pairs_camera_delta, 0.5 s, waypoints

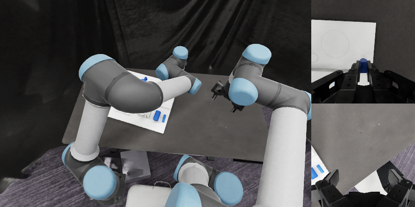R 301 3 778, -4 54 84, 72 60 -35, 85. L 117 -107 1122, -3 52 85, 96 24 -11, 11. Camera 963, 3 -52 -85

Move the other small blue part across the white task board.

R: position x=+0 y=+0 z=+0 | L: position x=+2 y=-27 z=-43 rotation rx=+0.2 ry=+0.3 rz=-0.2 grip=-11
